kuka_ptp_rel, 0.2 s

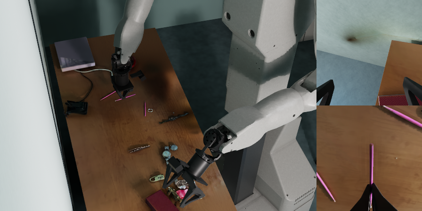R joints -22 -55 72 75 76 33 31, 378 -396 56, 0 -1 -100, 16 99 -1, 3. L joints -6 8 -1 -97 0 40 0, 591 269 282, 77 5 -63, -3 -99 -12, 89. Torso joints -38. Base. Camera 1135 972 1544, -40 -59 -70, -82 57 0

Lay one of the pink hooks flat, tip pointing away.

R: PTP_REL {A1 -2.35, A2 3.77, A3 -0.81, A4 -8.50, A5 -0.40, A6 1.37, A7 -1.79}
R: GRIP(0.0)
SET_base({forward 0.0, left 0.0, turn_left 0.04})
